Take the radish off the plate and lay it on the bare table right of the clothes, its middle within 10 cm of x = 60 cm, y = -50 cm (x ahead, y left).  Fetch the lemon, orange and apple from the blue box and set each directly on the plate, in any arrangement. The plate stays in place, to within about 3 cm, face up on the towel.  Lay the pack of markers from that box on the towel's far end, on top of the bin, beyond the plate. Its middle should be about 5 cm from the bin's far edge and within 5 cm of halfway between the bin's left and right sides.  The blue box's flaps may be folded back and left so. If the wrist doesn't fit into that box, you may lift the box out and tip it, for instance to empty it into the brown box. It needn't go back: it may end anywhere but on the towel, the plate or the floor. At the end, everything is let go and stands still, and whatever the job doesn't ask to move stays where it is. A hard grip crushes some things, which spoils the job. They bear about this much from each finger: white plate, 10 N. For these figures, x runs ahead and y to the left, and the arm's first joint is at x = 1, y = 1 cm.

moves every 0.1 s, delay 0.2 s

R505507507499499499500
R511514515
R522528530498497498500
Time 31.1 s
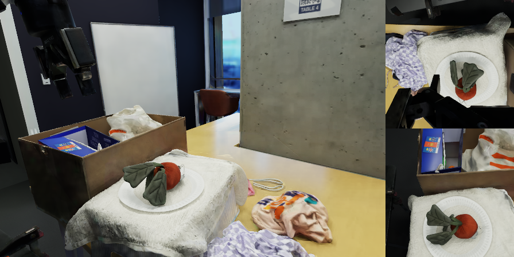C516 R444513359518598502424513563089e378416257

R532538543497496497500
R540545552496496496500
R544549558496497496500
R545550560496497497500
R545550562496497497500
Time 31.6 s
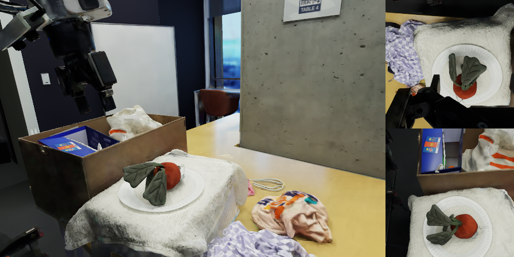C516 R451524368521598500421517559089e387415269

R543546560497497497500
R541543558497498497500
R536536550498498497500
R532530544499499497500
R526520534
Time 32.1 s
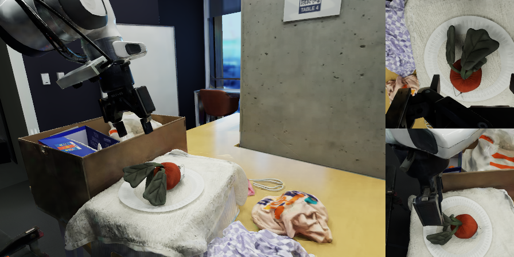C516 R464542385524597496418523553089e404420293

R521512526
R515504517
R512499511
R510497507
R508496505
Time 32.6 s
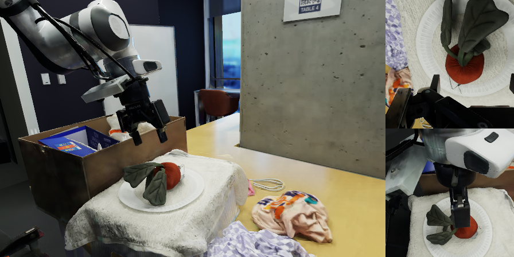C516 R469550394525597495418524552089e412426303

R508497505
R507498504
R505499502
R502500501
hold
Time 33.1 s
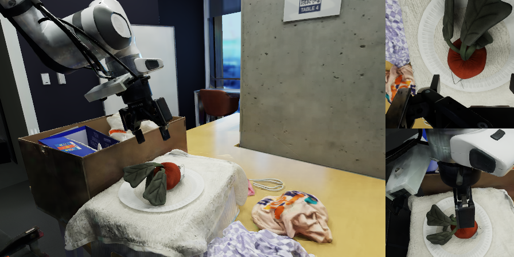C516 R471549396526596496419525552089e413427304

hold
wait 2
R501508500499499499500
R503516500
R506531499
R509544500
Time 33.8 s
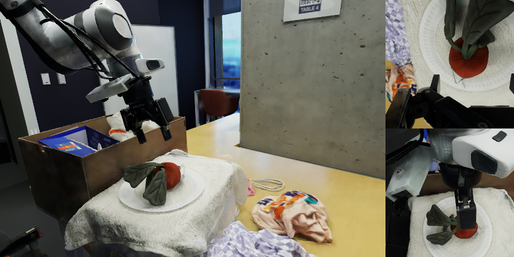C516 R472550396527596495419526552089e414427305

R510547500
R510545500
R509537501
R508529503
R506521503
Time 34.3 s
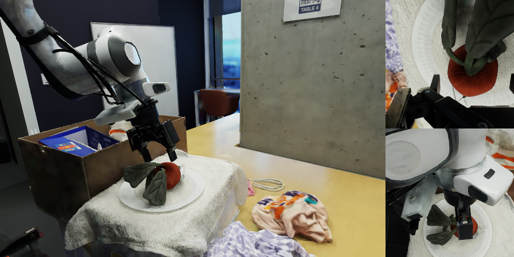C516 R475565394527596494419526552089e418432310

R505516504
R504510503
R503507503
R502503503
R501501503
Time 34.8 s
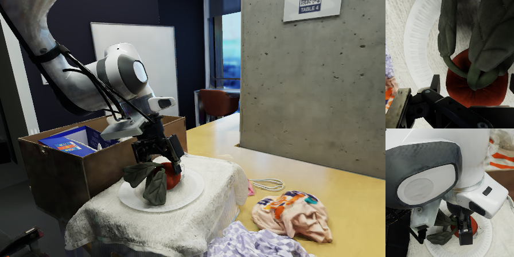C516 R477573394527596494418526552089e422437314

R500500502
hold
R500500501500499499460
R499500501500499500460
R499500501500499500460
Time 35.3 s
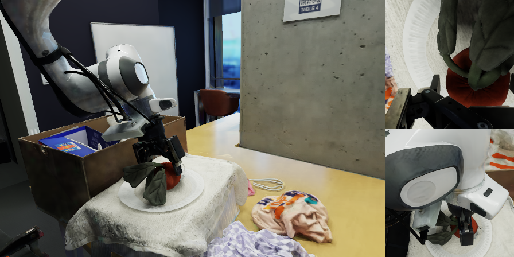C516 R478573395527596495418526552087e422437314

R500500500500500500460
R500500499500500500460
R499501499500500500460
R499501499500500500460
hold
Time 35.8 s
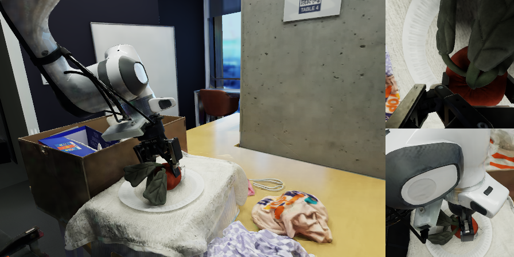C516 R478573395528596495418527551067e421437314

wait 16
R499493498
R499485497
R498470496
R497456495
R497453495
R496456494
R495467493
R495478493498499502490
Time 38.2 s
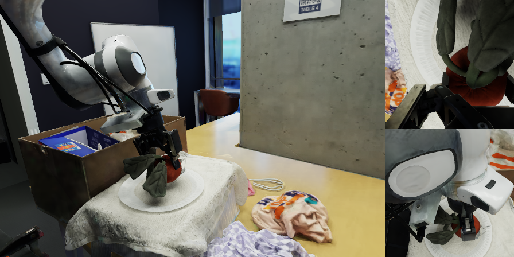C516 R478566395529596496419527552067e420434312

R496486494498499503490
R497489495498499503490
R498489496498499503490
R498488497498499502490
R499488498
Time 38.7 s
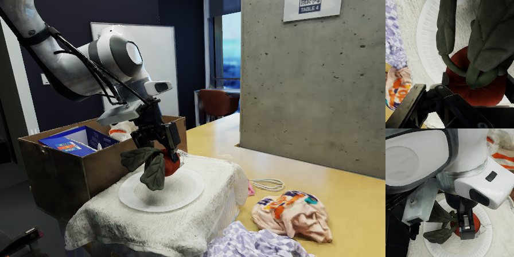C516 R477562394529596496419527552067e418432309

R500491499
R501495499
hold
R501502500
R500503501
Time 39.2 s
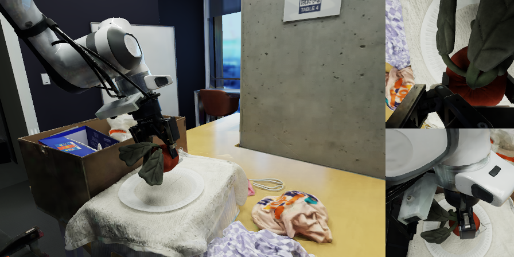C516 R477559394528596495418527551067e417430308

R500503501
R500503501
R500503501
R500503501
R500502501
R500502501
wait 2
R501500502
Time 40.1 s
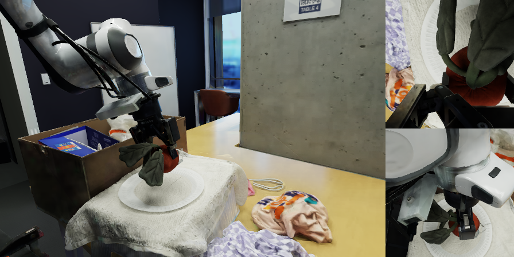C516 R477559393528596495418526551067e417430308

R501500502
R506501489
R511502476
R521503451
R530503430
R539501418
R543499414502498499490
R548498422502498498490
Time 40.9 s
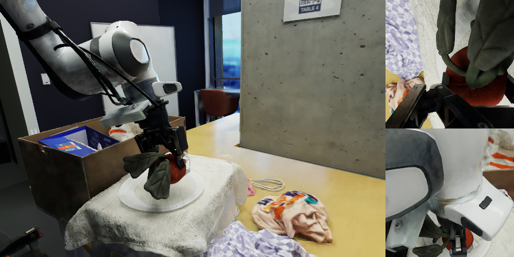C516 R484563381526596493419526552067e419429304

R552499432502497498490
R557500446502497498490
R561503456502497498490
R569506465502498499490
R577510472
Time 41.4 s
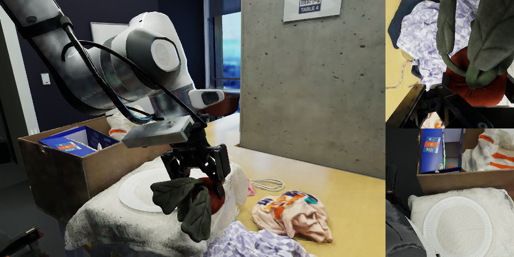C516 R504564353526596493419526553067e424427295

R585515478
R589520481
R589526483
R587530484
R584534486
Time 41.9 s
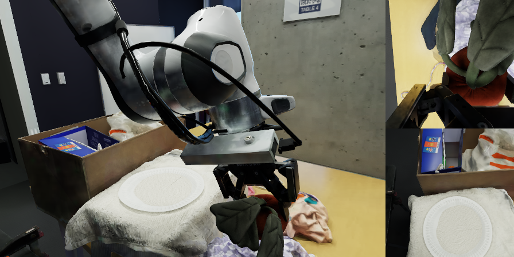C516 R531566339526596494419525553067e436434293

R581537487
R578540488
R576542489
R575544490
R574546490
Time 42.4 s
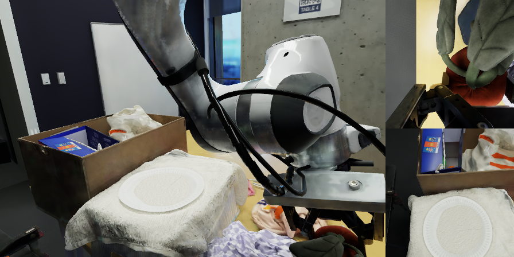C516 R559578330527596495419526553067e453452292

R563545494
R553544498
R539542502
R530539506
R523535507
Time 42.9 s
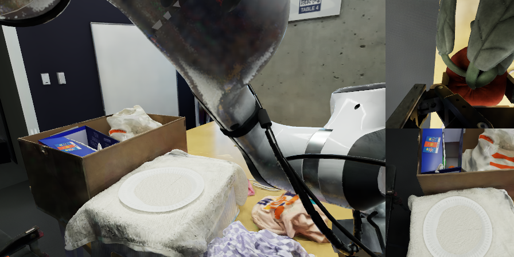C516 R579594325526596495419525553067e465476291

R519532507
R517526506
R515521505
R512515505
R510509504
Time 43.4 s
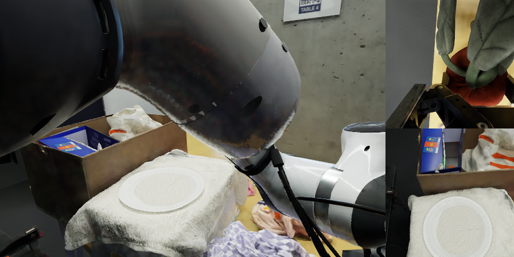C516 R584607325526596495419525553067e467493291

R508504504
R506502504
R504502503500499500522
R503502503500499500522
R502502503500499500522
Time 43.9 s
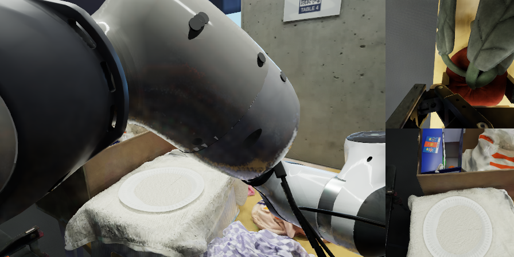C516 R586610326527596495419525553067e467500291

R502502503500499500514
R502501502500499500505
R501500502
hold
hold
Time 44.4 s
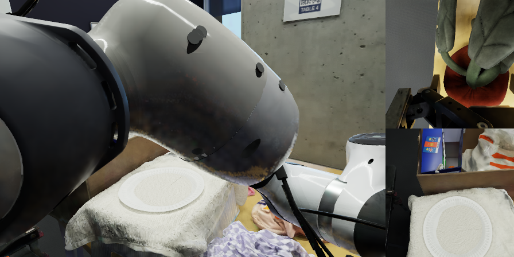C516 R587611326527596496419525553089e467502291

hold
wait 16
R498491500
R496483501
R492467503
R489452505
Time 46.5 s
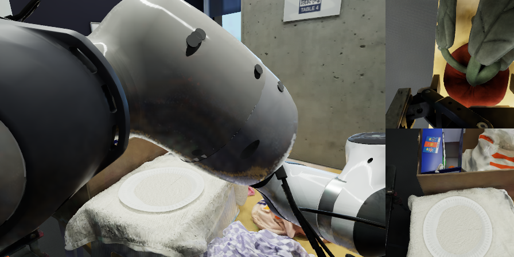C516 R587610327527596496418525552089e467501291

R485439507
R481431509
R474424509
R468421509
R451427508500496501500
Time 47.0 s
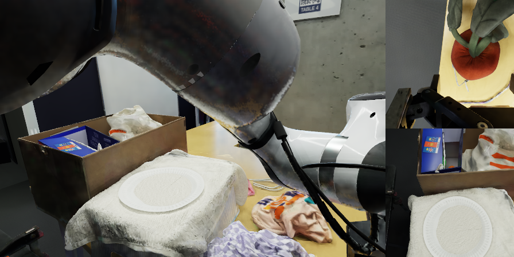C516 R586593329527596496418525551089e466485292

R436434507499491502500
R414448507499485502500
R400457507499479501500
R390464506499475500500
R383468504499473500500
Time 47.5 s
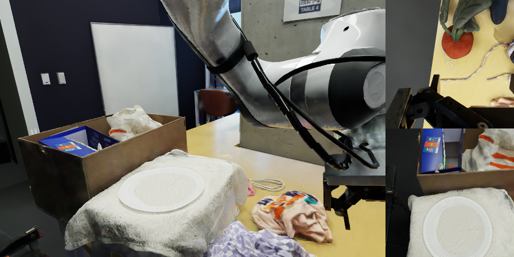C516 R572568333526596498414524545089e456457290

R381470502499472500500
R384467502500471498500
R390463505500471497500
R394461508501472497500
R398461513500470497461
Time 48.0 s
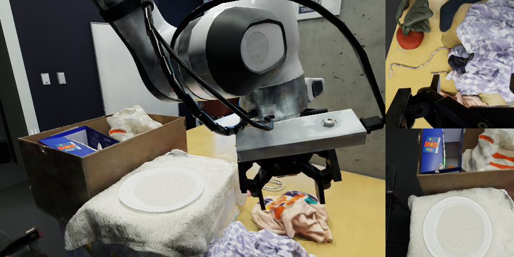C516 R534558337523597505404522516089e436431284

R402461517498468497461
R407462523495463496464
R410463527492459495475
R412464533489457496486
R413464538489456496500
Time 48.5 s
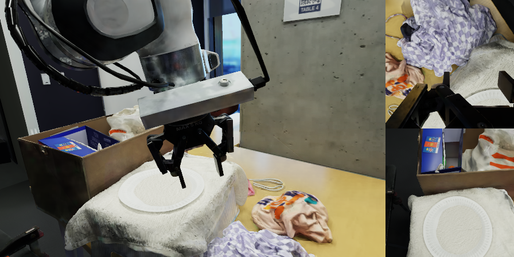C516 R497547345518598512405520477060e409418280

R415465543489456496500
R417465545489455497500
R420468548489455497500
R424470551489455498500
R430473559490455499500
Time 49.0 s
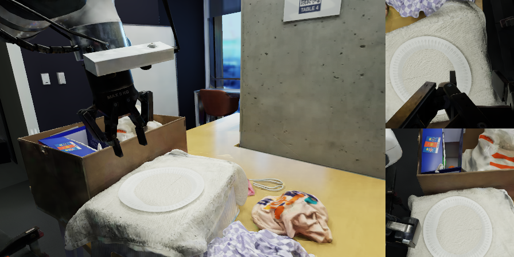C516 R463537360514599506433514427050e388415278

R436476566490455500500
R445482571491452504500
R452488576492450509500
R459495583492449513500
R464500588492449516500
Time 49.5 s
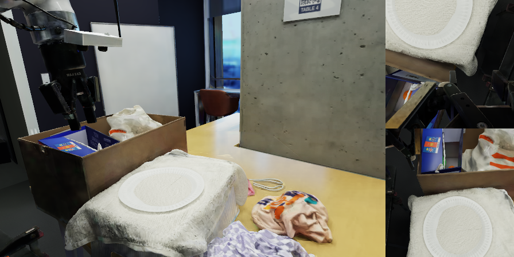C516 R434529378511599500484502401050e384415278

R467505594492449517500
R468508599493449518500
R470509598493451518500
R472509595494454517500
R478508585495462515500
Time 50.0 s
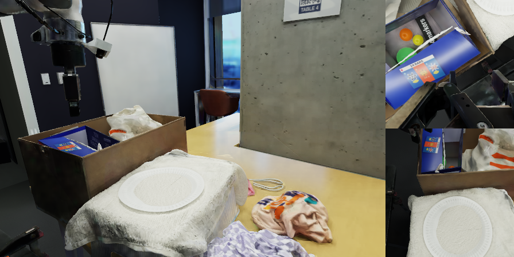C516 R418528403496599490548493412050e403421297

R482507575496468513500
R490504559498478509500
R495502547499485507500
R501499534501491504500
R504497525502495502500
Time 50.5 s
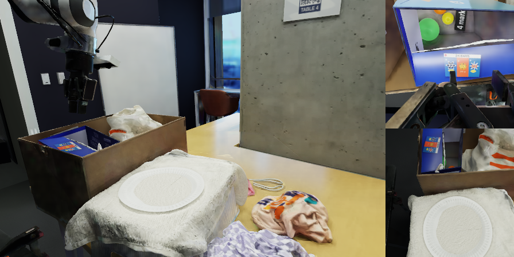C516 R408531424487597478582498442050e415440321

R506495519502498501500
R506495515
R505495514
R504497513
R503498512
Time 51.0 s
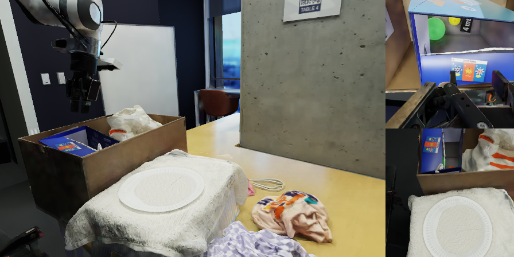C516 R408532428485596476584500446050e416446326

R502499508
R502499505
R501499502
hold
hold
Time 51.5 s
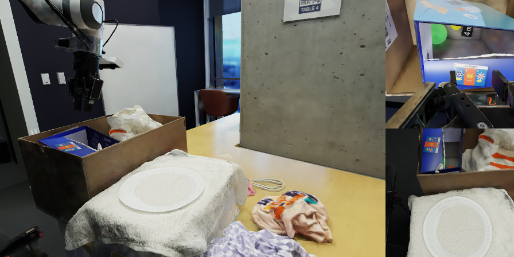C516 R409531432485596478585501447050e417448328

hold
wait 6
R501509499498500500500
R501519499496500501500
R501538501492500504500
R501555505489501506500
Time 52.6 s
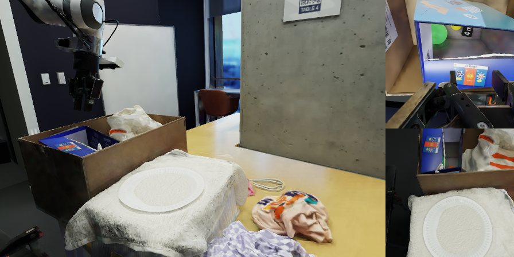C516 R409531431485596477585500447050e417450329

R500562506490501506500
R498564505492501506500
R495556500496500504500
R494547495498500503500
R492530493
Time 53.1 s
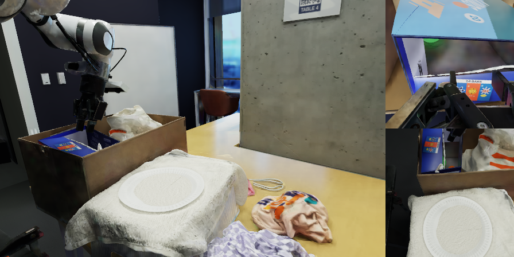C516 R408550429480592466585498447050e418461335

R490519490
R492498489
R494481487e509473482
R494467485503501499500e509465477
R493461481503501499500
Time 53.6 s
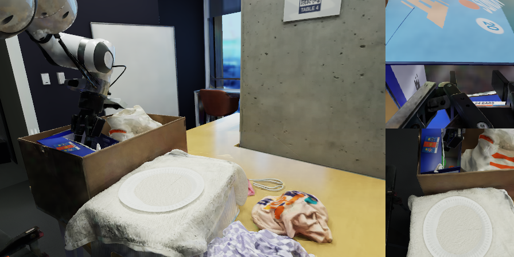C516 R405559427479591463585499448050e419464336

R488461472505502496500
R484463466507502494500
R480469460510502492500
R478474454512502491500
R480482463514503493500
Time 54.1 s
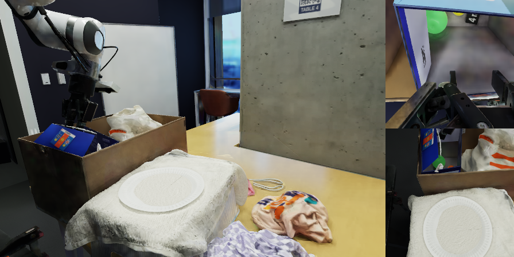C516 R401545424481593469586500449050e420452329

R482488473516505494500
R487492500518506497500
R489494523519507500500
R491499537518507503500
R491503544517507505500
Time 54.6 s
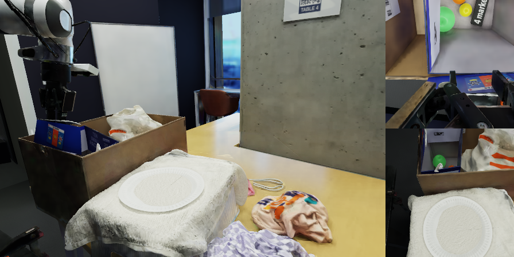C516 R393537420488599487586504449050e416435315

R493508540514506505500
R494514536512506505500
R496514529509505504500
R497513523507504502500
R498509517505504501500
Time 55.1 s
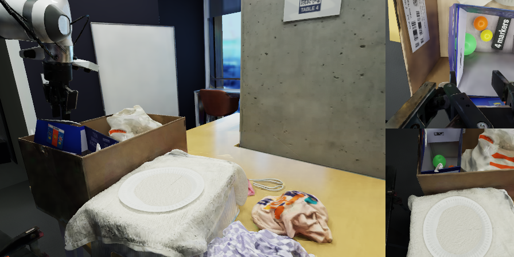C516 R391537432484599506583516447050e416435315

R499505514503503501500
R499502511503503501500
R500502511503503501500
R500502510502503501500
R500502509502503501500
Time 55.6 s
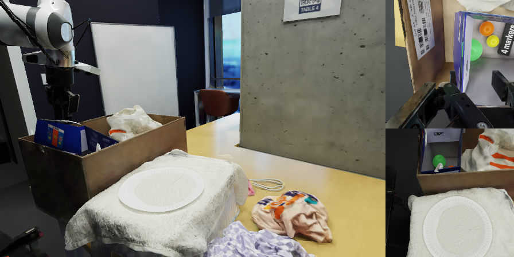C516 R390539435483598508583519447050e417437317

R500503508502503501500
R500502505
R500502503
hold
hold
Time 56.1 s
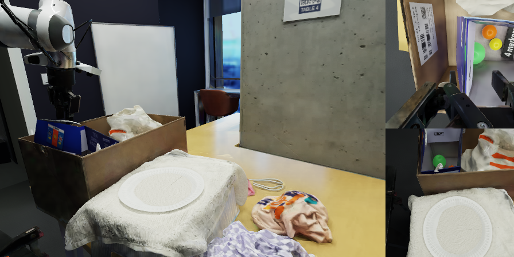C516 R390540437483598511581521445050e417438318

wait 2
R499505500
R497512502
R494522504
R492531505500501500500
R492533505
R493532505
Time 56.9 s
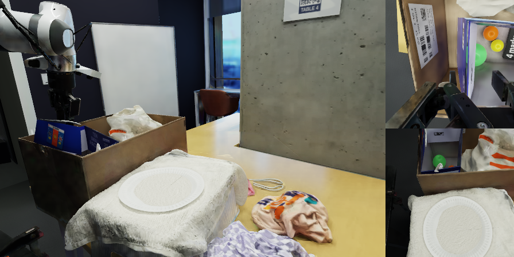C516 R389543438483598511581520445050e417439319

R495525504
R497519504
R499512503
R500507503
R500503502
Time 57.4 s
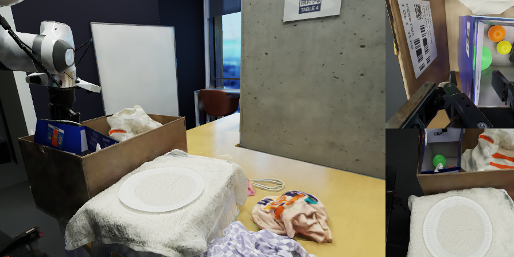C516 R387554439483598511580520444050e418444324

R501501502
hold
hold
R500500501500500500460
R500500500500500500460
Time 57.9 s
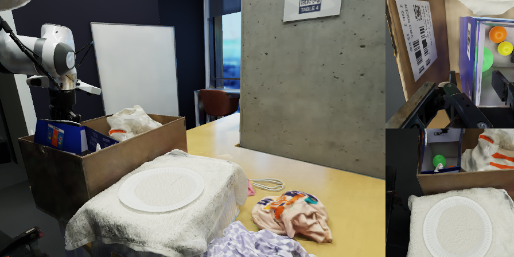C516 R387556440483598511580521444050e418445325

R500500500500500500460
R500500500500500500463
R500500500500500500474
R500500500500500500484
R500500500500500500488
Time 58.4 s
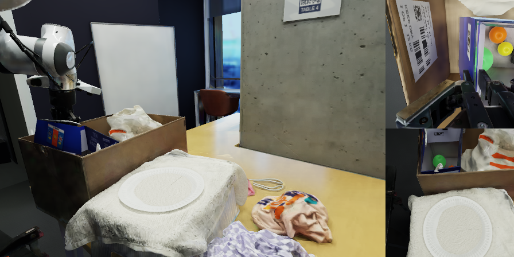C516 R387556440483598511580521444014e418445325

R500500500500500500488
R500500500500500500488
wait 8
R501490500
R503480500499500499490
R505459499
R507440498498499498490
R507425495497498498490
R508416491497497498490
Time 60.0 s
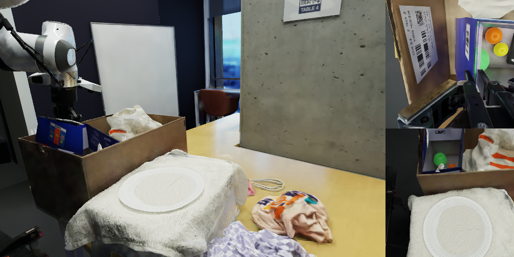C516 R388552442484598512580520444012e418444324

R508410488497498498490
R508408486497500499490
R506406485497501499490
R505405485497501500490
R503404485497502500490
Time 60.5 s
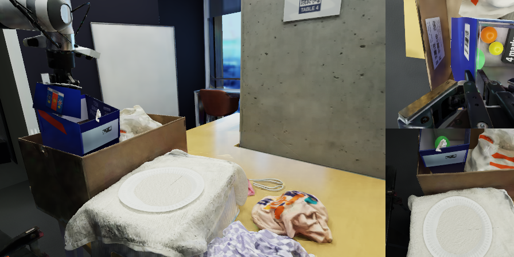C516 R391525443487598511579517442011e414437318

R502404485497502501490
R501411486497503501490
R500418487497503501490
R497438489498502502490
R495454491498501502490
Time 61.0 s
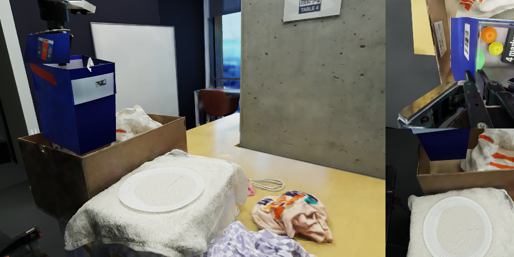C516 R394492441489599511577515438011e409432314

R494472491498500502490
R494484491497500502490
R495490492497499502490
R496493493497499502490
R496493493498499502490
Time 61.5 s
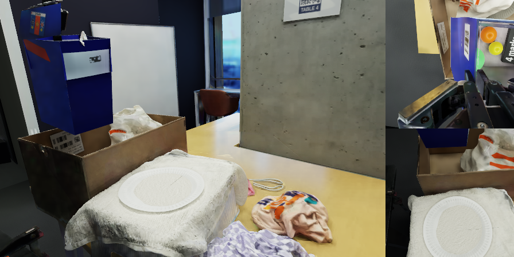C516 R394479441490599511575515436011e407431314

R497493494
R496493494
R497494495
R497496497
R499498498
